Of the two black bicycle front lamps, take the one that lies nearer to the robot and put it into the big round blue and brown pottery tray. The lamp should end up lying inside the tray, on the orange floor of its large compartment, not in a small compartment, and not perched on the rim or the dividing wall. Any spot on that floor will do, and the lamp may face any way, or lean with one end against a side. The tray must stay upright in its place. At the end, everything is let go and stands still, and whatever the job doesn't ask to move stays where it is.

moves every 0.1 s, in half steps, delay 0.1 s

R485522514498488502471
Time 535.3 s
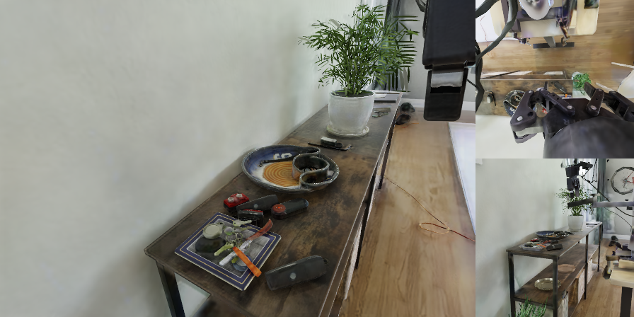C526 R542519304514599501439510421088e645428270

R469544525498476502471
R460558533497470505475
R454574543497466503486
R453580547497462503500
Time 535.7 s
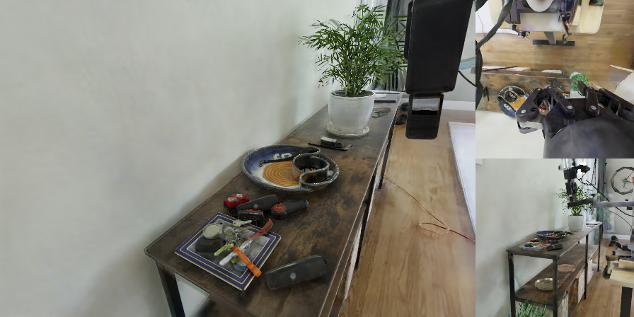C526 R539524305512599502447508416061e642427272

R455574547499464504500
R455574545499462504500
R455574545499460504500
R458570542499462504500
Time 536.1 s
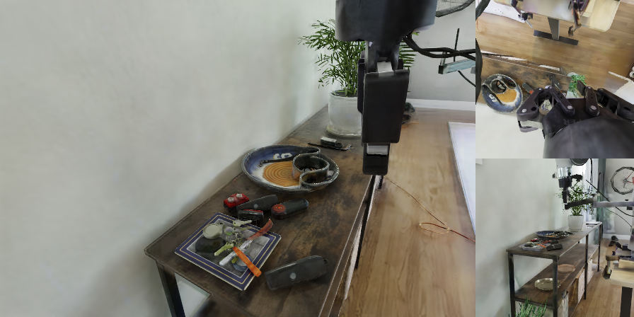C526 R532535311510599502462506408059e633427278

R458574542497462505500
R456578542497460507500
R458572540497462507500
R460576540499462504500
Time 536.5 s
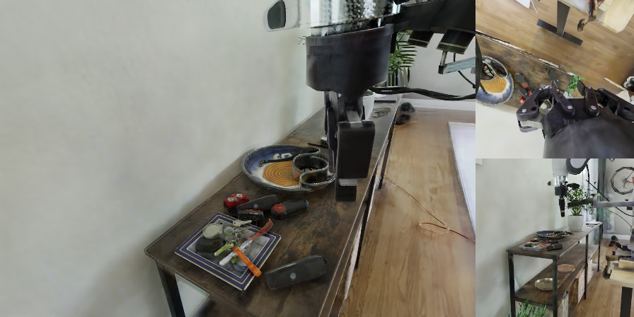C526 R526546316507600502480503402059e625428283

R460580540499460504500
R459574538499462504500
R459580538499462506500
R461580535499462506500
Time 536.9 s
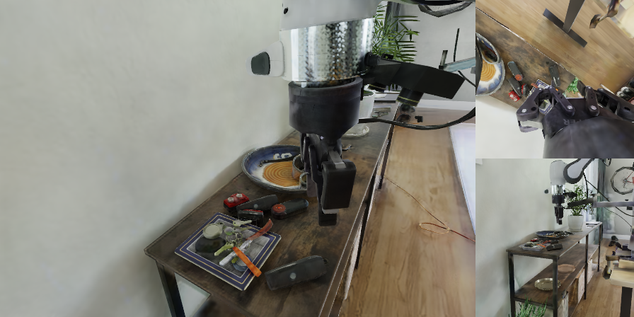C526 R522558319505600501497502400059e616430289

R464576532499464504500
R471556527499472504500
R475546524499476504500
R478538521501478504500
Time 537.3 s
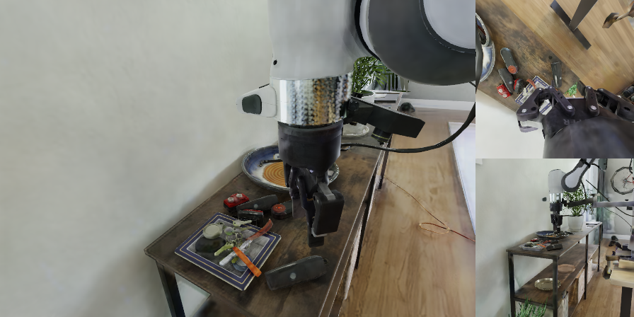C526 R519569322503600500513500401059e608433294

R482534518501480504500
R485532516501482504500
R485528516501484504500
R487524517501486504500
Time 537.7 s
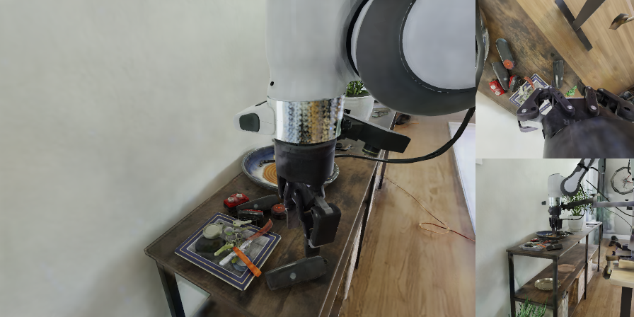C526 R518574323502600500521499402059e605435297

R487520517503488503500
R487518517502488502500
R487518515502488502500
R487514515500490502500
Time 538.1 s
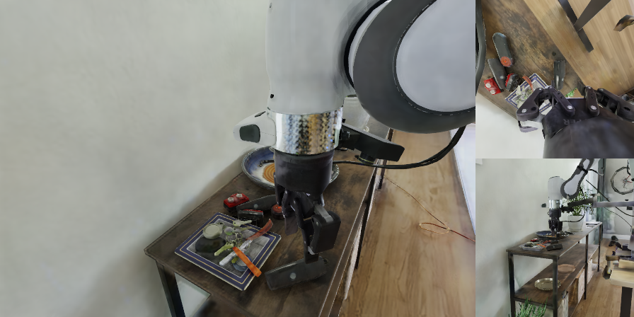C526 R517577323501600500526499403059e602436298

R487510515501492504500
R489504515503494503500
R488502513
R490500512
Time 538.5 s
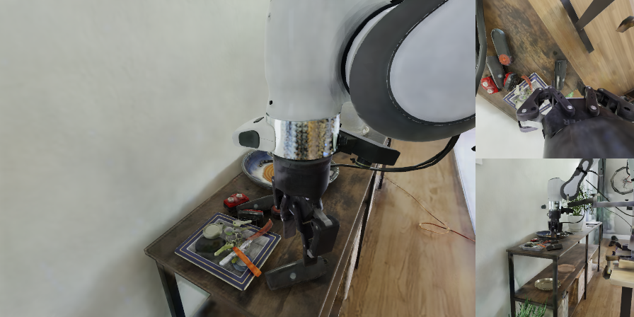C526 R517579323501600499528499404059e601437299

R490498512
R492500510
R496500509
R497500505
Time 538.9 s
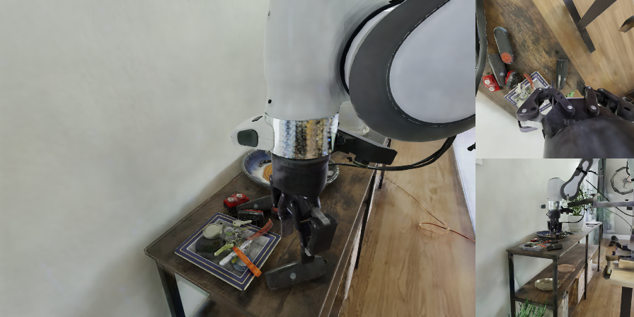C526 R516579324500600500529500404059e601437299

hold
hold
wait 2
R500528498500504500500
R498552498500506500500
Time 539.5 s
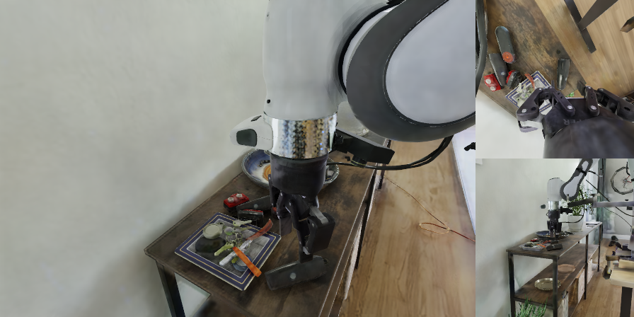C526 R516579325500600501530501405059e600437300

R498568498498508500500
R499558496500508498500
R497552495500508498500
R495540495500508500500
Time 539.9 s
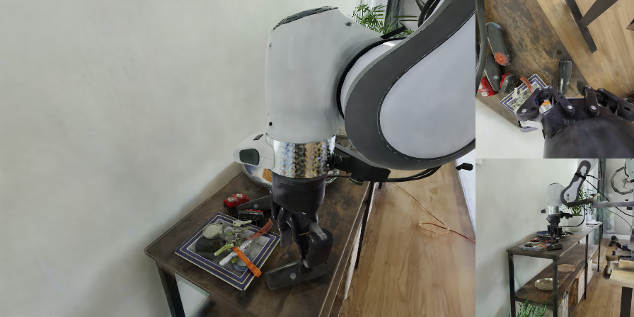C526 R516587325500600500529500404059e596440302

R493534495500508500500
R495530495502508500500
R495526497502506500500
R495522495502506500500
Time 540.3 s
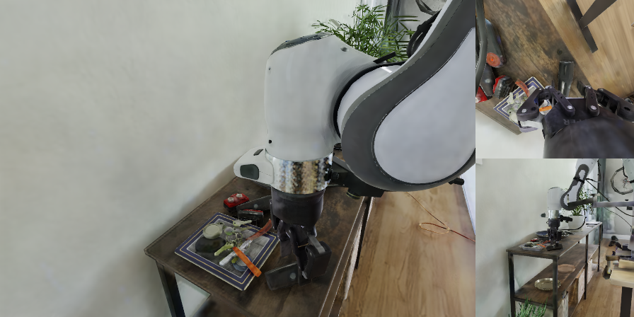C526 R516592325500600500529500404059e593443304

R495520495502506500500
R495518497502508500500
R495518497500508500500
R497514497500508500500
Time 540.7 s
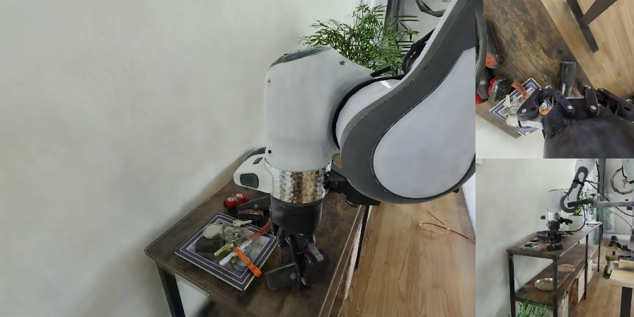C526 R516595325500600500529500404059e591445305

R497508497500506500500
R497504497502506500500
R497500497502506500500
R497498497502506500500
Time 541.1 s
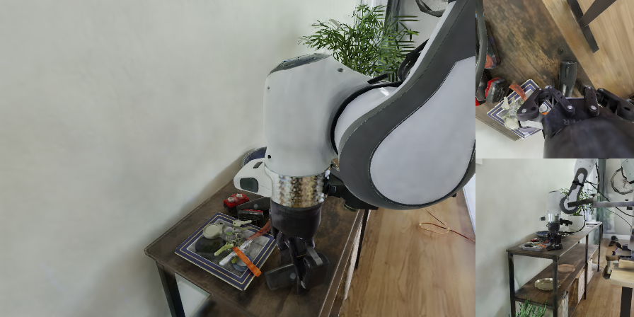C526 R516597325500600500529499404059e590446306

R497498495502506500500
R499498496
hold
hold
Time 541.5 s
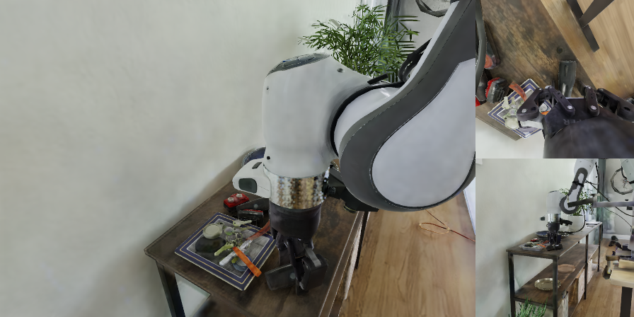C526 R515597325500600500527500404059e590446305

hold
hold
hold
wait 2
R500498498500500500460
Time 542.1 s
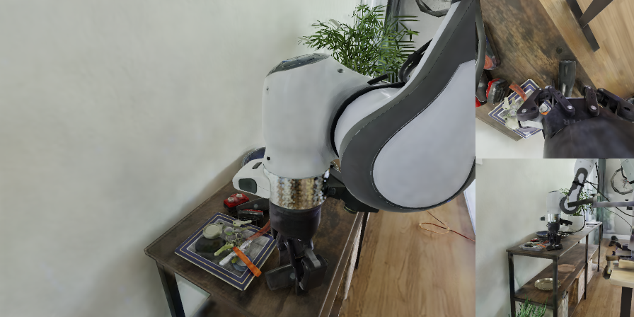C526 R515597325500600501526500403059e590446305

R500498498500500500460
R500498498500500500460
R500498500500500500460
R502498500500500500461
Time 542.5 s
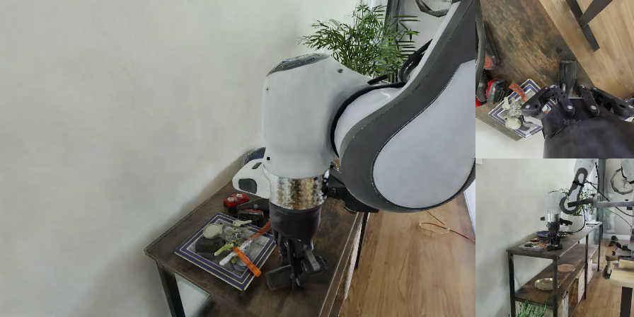C526 R515597325500600501526500403039e590446305

R502498500500500500461
R502498500500500500461
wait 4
R505454513
R510412526
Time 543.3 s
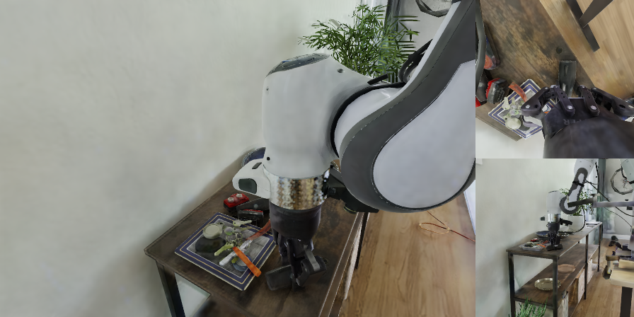C526 R515597325500600501526500403039e590445305

R515384560498492500490
R521372586498480498490
R523394595496474499490
R519422594496470499490
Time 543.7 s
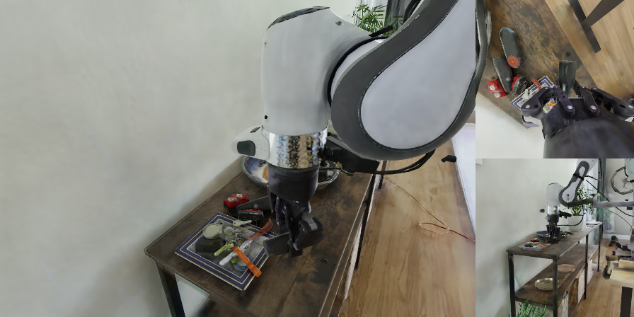C526 R516583334500600503529503404039e597440304

R512448583493470497490
R505472552491476498490
R499480553491476498490
R497482560492474500490
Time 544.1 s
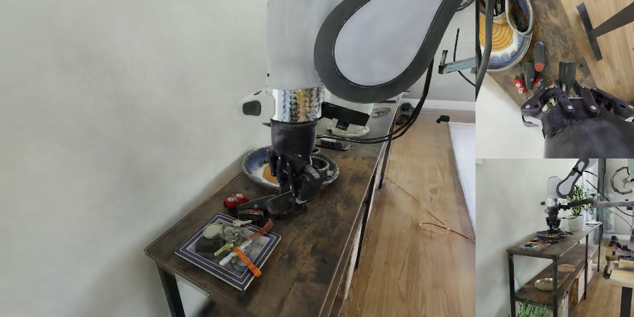C526 R519574348500600504540503408039e603437305

R496482575492472500490
R495488561492478500490
R492496565492478500490
R491502570491476498490
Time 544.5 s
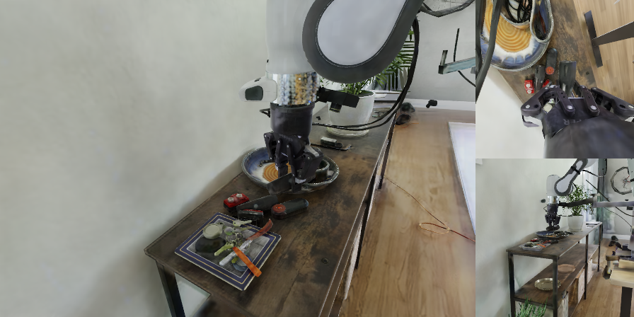C526 R520570359500600504549504413039e604438307

R489502580489472498490
R488504566490476500490
R488508574492476500490
R488512576492474500490
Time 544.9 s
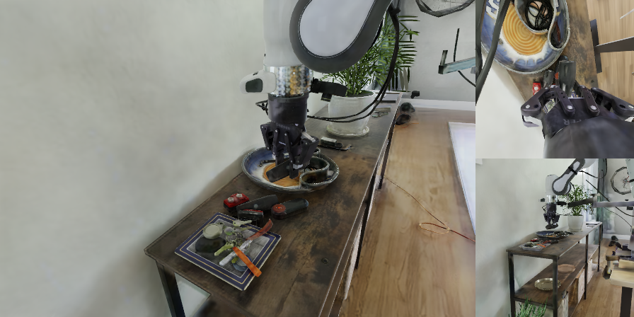C526 R521569370500600504558503418039e604440311

R488514587492472500490
R489514570492478500490
R490520578492476500490
R491524582492474500490
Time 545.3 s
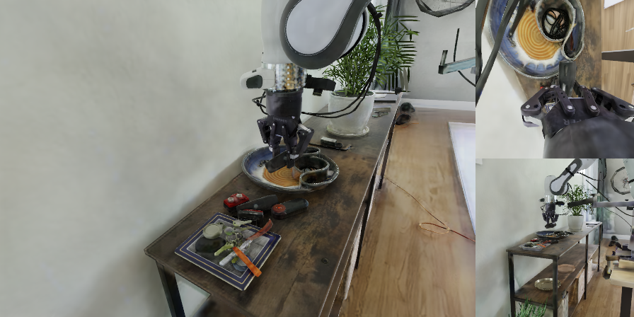C526 R521569381500600504565503424039e602443317

R492526592492470500490
R490524576492476500490
R490530578494476499490
R489536582494474499490
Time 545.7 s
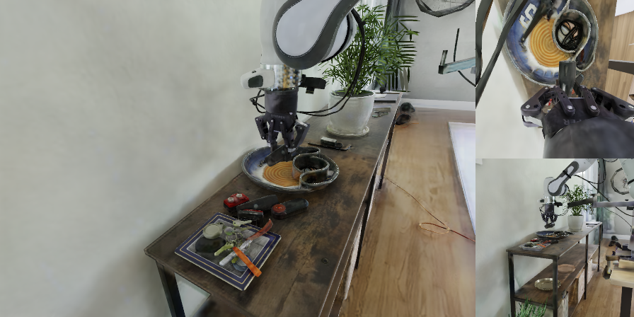C526 R522571392500600503573502431039e601447323

R489540590494470499490
R492536575494476499490
R492546575494484499490
R492556575494488501490
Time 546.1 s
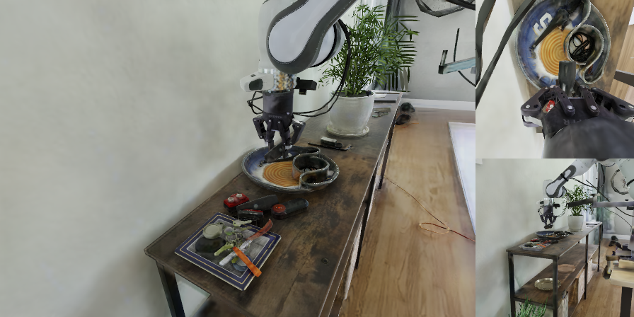C526 R522574403500600502579501439039e599453329

R490560578494490501490
R492556567494492501490
R494558555496494499490
R493558541496494499490
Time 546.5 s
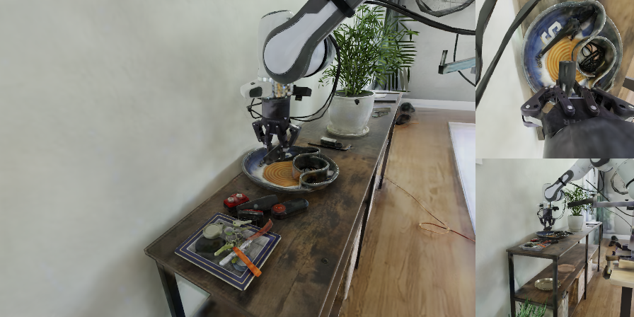C526 R522580412500600502580501440039e597461335

R492556530496494499490
R493550524494494501490
R495544524496494501490
R496538521496494501490
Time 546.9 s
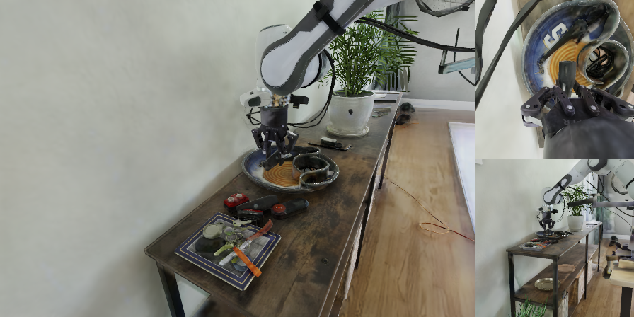C526 R521587415500600502580501440039e595466338

R496534521496494501490
R496532519496494501490
R498532519496494501490
R498534517496494501490
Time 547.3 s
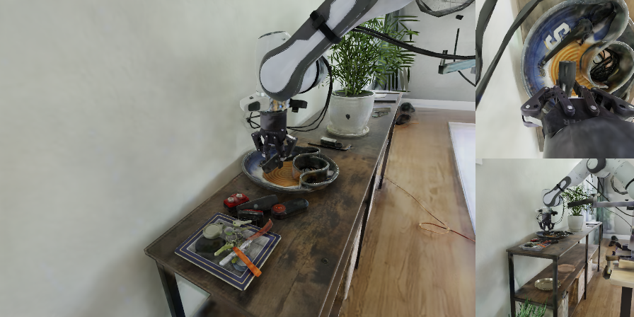C526 R521590417501600501580500440039e594469340

R499528515496494501490
R499524513496494501490
R498518511496494501490
R500514510496494501490
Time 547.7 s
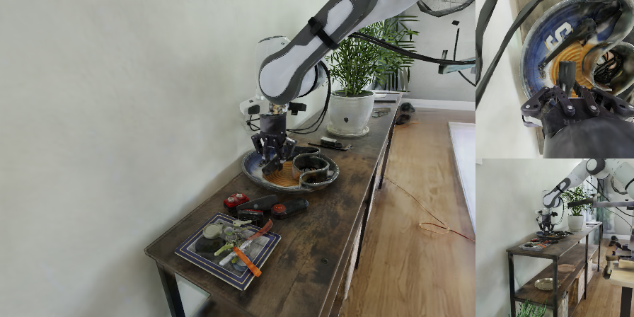C526 R521592418501600501580500440039e594471340

R500514508496494501490
R500514508496494501490
R501514506
R501510504
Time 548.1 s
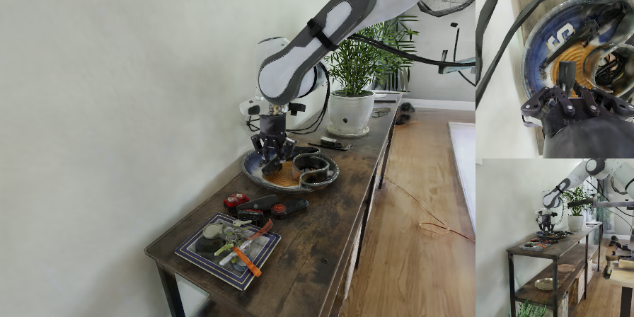C526 R521593419501600501581500442039e594472341

R498506500
R495500497
R495496495
R494494493
